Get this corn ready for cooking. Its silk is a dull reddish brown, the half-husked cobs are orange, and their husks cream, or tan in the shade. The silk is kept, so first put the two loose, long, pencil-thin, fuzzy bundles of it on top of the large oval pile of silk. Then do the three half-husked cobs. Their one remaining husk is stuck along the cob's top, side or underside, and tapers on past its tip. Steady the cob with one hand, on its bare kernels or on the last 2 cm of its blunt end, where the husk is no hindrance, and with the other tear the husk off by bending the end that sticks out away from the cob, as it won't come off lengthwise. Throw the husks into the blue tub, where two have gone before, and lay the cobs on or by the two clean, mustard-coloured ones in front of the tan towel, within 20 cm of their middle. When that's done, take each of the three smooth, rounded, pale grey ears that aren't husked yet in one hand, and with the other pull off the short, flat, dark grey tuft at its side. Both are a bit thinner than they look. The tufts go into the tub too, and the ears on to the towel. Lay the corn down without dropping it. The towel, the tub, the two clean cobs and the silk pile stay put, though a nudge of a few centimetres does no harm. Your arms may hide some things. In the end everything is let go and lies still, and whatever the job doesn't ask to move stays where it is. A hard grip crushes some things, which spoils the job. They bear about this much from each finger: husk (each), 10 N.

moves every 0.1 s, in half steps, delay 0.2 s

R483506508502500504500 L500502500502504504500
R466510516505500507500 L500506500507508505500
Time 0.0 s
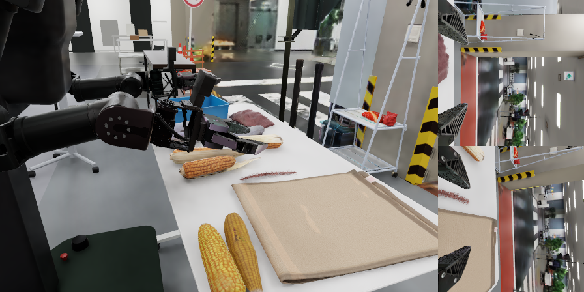C523 R532569422591528532532504405095e388546382 L506552544595497530530499405095e360549507

R433520532510500515500e459482477 L498510502513518510500e482484581
R413524543515500520500e448474470 L498518502518524518500e479476603
R394532552515498524500 L500520502525532523500
R388532554517500524500 L500522498525538525500
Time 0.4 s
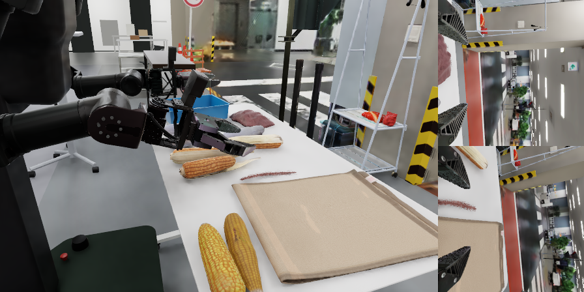C523 R523572426589532533531512406095e383544381 L507554545598501521521506402095e358547515

R386534554517500526500e436460484 L499520508527536525500
R386536554517500526500e446458470 L501518508529536525500
R386534554515498524461 L503520506529538525500
R382534557517498526461 L501520508527538525500
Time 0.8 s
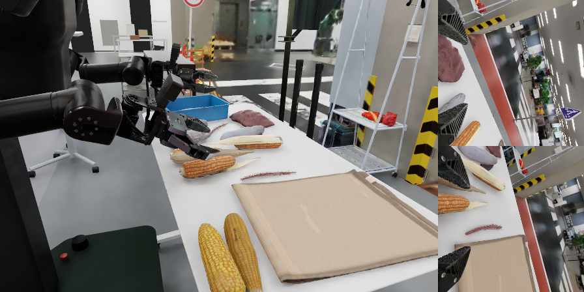C523 R502578436582543537527528408095e370537379 L506560543598518496492525404095e357540535

R384532555517500526466e455456481 L501522508527538525500
R386532554518500528482e466458470 L501522508529538525500
R390534552515498524495 L503522508529536525500
R399530547515500522500 L503522506527536525500
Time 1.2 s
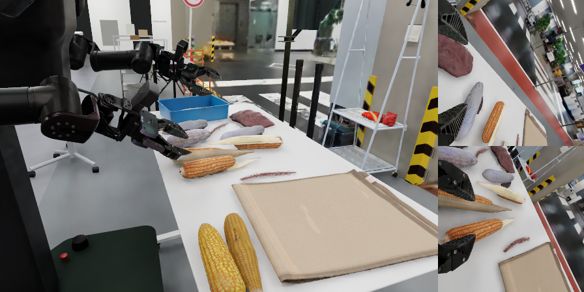C523 R479585447574552543521543412059e360528376 L506565544589538474460538417095e362531551

R418526538512500519500e489478475 L503522506527538525460
R437520530510500515500e505490463 L503522508529538525460
R458514519503496510500 L505520507529538525460
R475508513503498506500 L505520505527538525460
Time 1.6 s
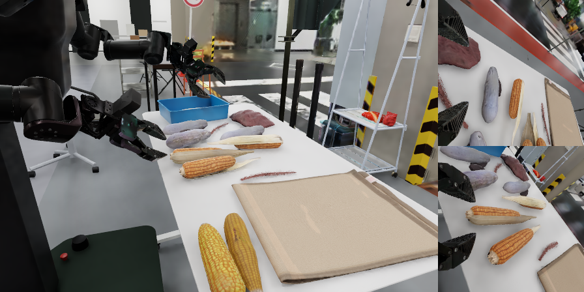C523 R462590455566557548513554417056e356522373 L505571544570560462432542440083e373523561

R491502505e520506469 L507518507527536525476
R494502503e531510458 L509518505527538523485
L508518501525538523495
L507520505525536525500
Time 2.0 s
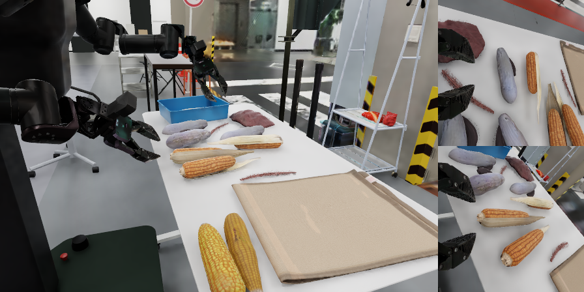C523 R458591457564559549512556418056e358522368 L504576545545579459411536471038e388518563

Re527508472 L506518503527538525500
Re532510466 L506518503527538523500
L506518503525536521500
L505518505523532521500
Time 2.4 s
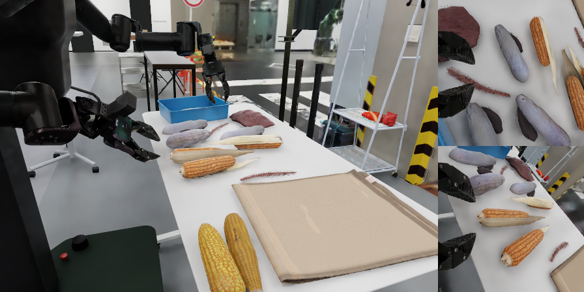C523 R457591457564559550512556418056e362523364 L503581546518593467402521503036e406515560

L505512505518524518500
Re529506472 L504508503514518512500
Re531508472 L502506504509512507500
L502502502505506505500
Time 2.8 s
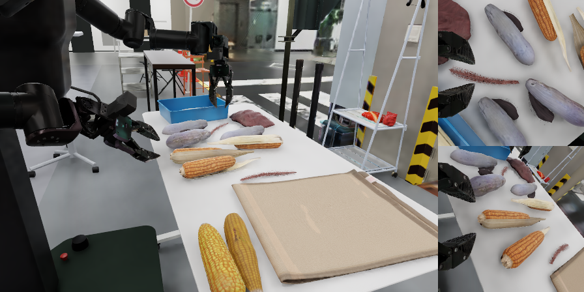C523 R457591457564559550512556418056e364524362 L503585547499598479403505526036e420511554

L502502502504504503500
L502502500504506503500
Le508486501
Re515504488 Le503488506
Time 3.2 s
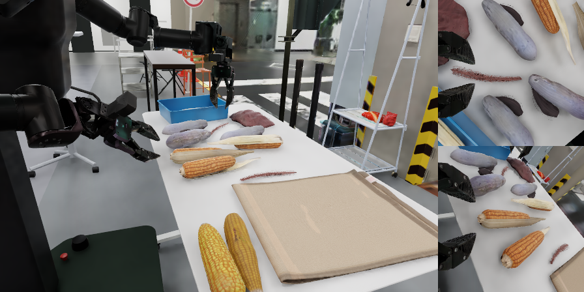C523 R457591457564559550513556418056e366525359 L504586547495598483405500531036e424509552

Re513502488 L499500506
hold
hold
hold
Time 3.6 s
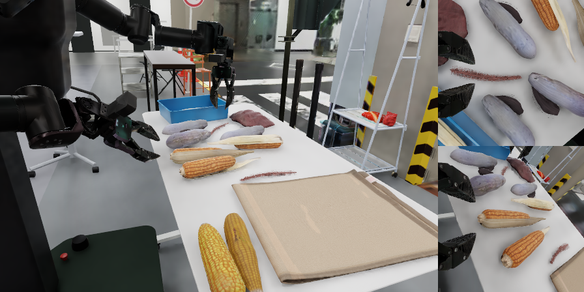C523 R457591457564559550513556418056e368525358 L504586547494598484405499532036e425508552

hold
L490524499500494498500
L480546498500490498500
L475562495500494502500
L487556490
L493542489
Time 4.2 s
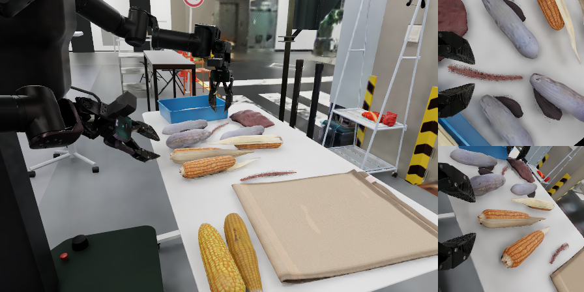C523 R457591457564559550513556418056e368525358 L502591547496599484404501528036e422510553

L493534493
L495530495
L495528493
L495524493
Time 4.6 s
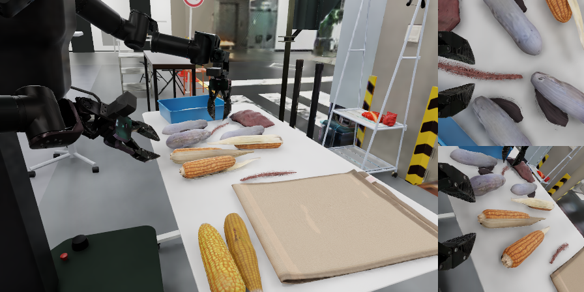C523 R457591457564559550513556418056e368525358 L501599546496599484404501527036e422513551

L495520495
L497520494
L498514496
L498512496
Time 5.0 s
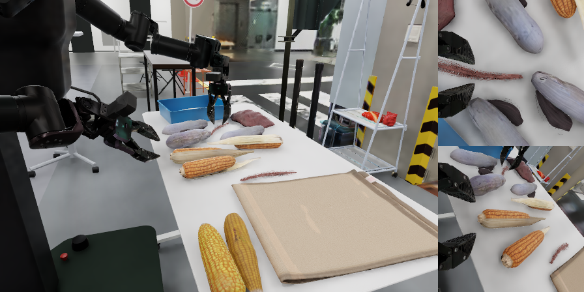C523 R457591457564559550513556418056e368525358 L501603545496599484404500527036e423514549

L498514496
L497512494
L498508496500500500465
L498506496500500500465
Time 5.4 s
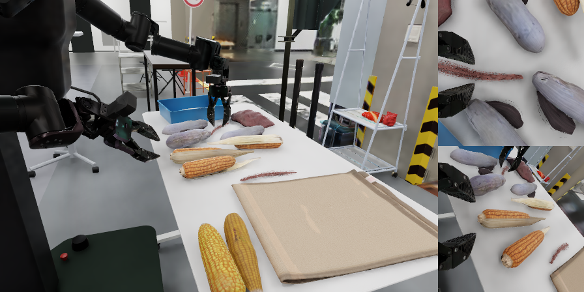C523 R457591457564559550513556418056e368525358 L501605545496599484404500527036e424514548

L498504496500500500475
L498502498500500500488
L498502500500500500488
L498502500500500500488
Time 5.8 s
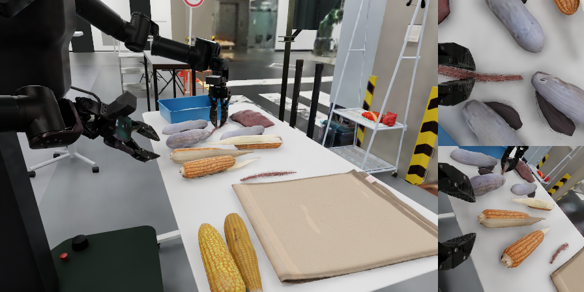C523 R457591457564559550513556418056e368525358 L501606544496599484404501527013e424514548

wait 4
L498480500
L498460500
L511424505498496496490
L521398505495494493490
L549402524492480481490
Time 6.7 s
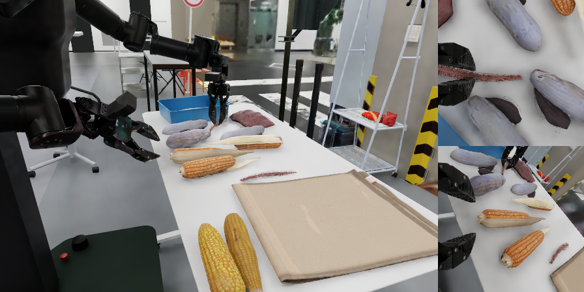C523 R457591457564559550513556418056e368525358 L500601545495599484404500527013e421514551

L573414537488466469490
L578436547486460467490
L576454547484460468490
L574468547484458468490
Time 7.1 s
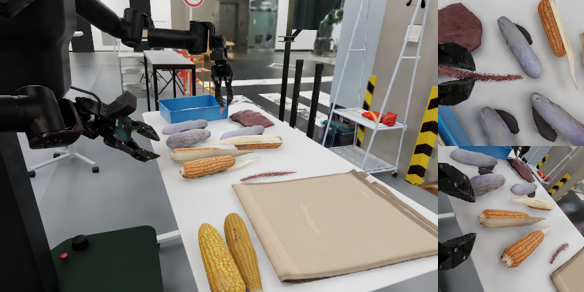C523 R457591457564559550513556418056e368525358 L510583550513597478402515509013e417511557

L573474551484458468490
L572484547484460470490
L574490547484458470490
L565520536485464474490
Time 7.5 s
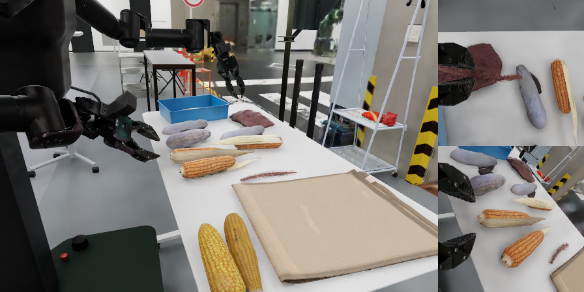C523 R457591457564559550513556418056e368525358 L526577561542587476410538478013e414512557

L552546530487472477490
L526564515493484489490
L506566503496494499490
L502548500
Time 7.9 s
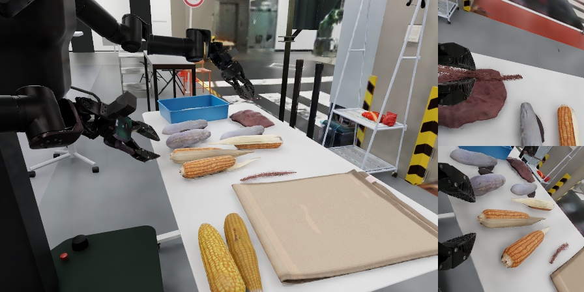C523 R457591457564559550513556418056e368525358 L538582568562576481426550455013e417515553

L504524500
L506504499500500498523
L504498500500500498523
L504498498500500498519
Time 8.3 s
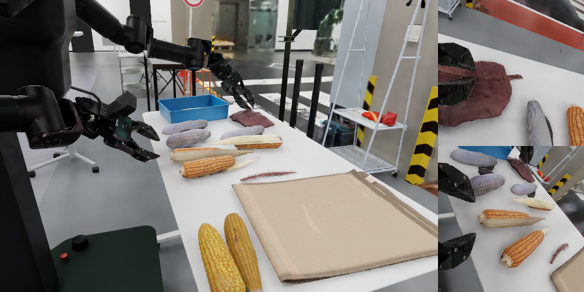C523 R457591457564559550513556418056e368525358 L538591569563576481427549453014e421516549

L502498498500500500508
hold
hold
hold
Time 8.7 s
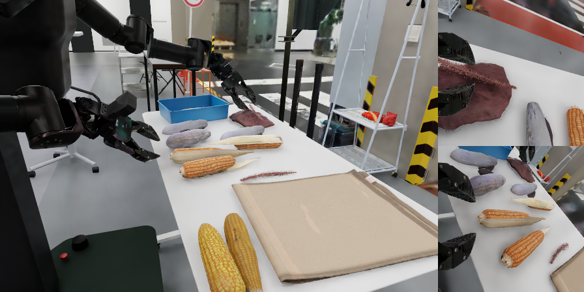C523 R457591457564559550513556418056e368525358 L539591569563575481427550453033e421516549

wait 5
L496482500
L490462501
L484434486496496499500
L477420465492494499500
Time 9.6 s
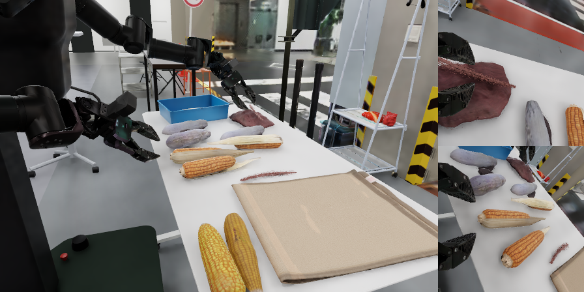C523 R457591457564559550513556418056e368525358 L538589568562576481427549453034e419517550

L480450418486490498500
L484486387480482498500
L485514365476482501500
L489514366476482501500
